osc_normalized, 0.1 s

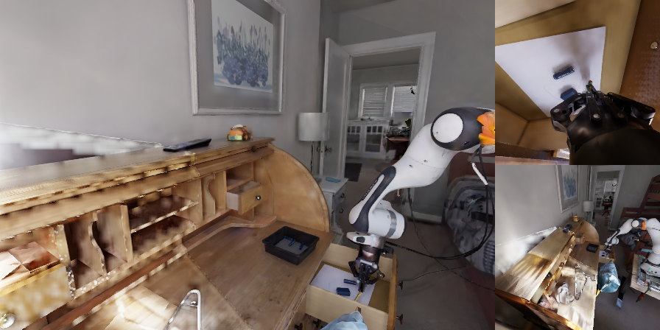R 505 -169 -122, -3 34 -94, -100 -8 0, 7. Camera 167 679 543, 75 -63 -21, -64 -76 -1

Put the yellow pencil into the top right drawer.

[0.000, 0.000, 0.000, 0.000, 0.000, 0.000, 1.00]
